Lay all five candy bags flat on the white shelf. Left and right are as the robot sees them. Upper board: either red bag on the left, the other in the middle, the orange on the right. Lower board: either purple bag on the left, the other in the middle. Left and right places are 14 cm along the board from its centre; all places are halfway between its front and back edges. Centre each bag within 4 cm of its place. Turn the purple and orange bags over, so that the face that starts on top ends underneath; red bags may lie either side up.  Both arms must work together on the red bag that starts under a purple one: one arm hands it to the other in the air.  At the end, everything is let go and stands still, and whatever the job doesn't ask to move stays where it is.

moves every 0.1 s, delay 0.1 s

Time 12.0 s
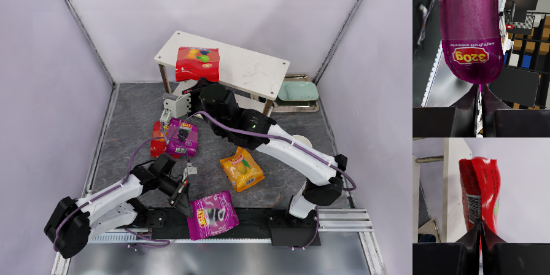C560 R491624373456514589510403520002 L481711291582535455525407474002

R520528579513528491499
R515532564508522491499
R514529551506517491499
R512522536504512492499
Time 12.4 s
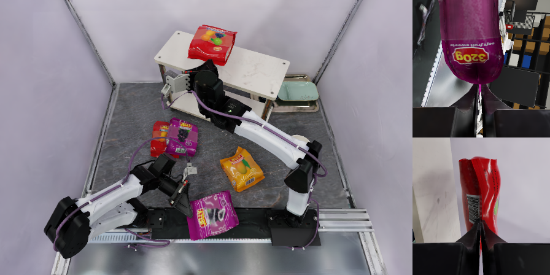C560 R496633398482504598508401506002 L481711291582535455525407474002

R511515525503509493499
R509507513502506495499
R506503505501504495499
R505500501501503496499
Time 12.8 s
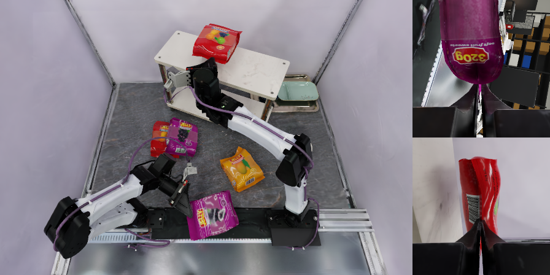C560 R498638407489503599506400503002 L481711291582535455525407474002

R504499499501502496499
R504500499500502496499
R504501499500502495499
R503502499499502495499
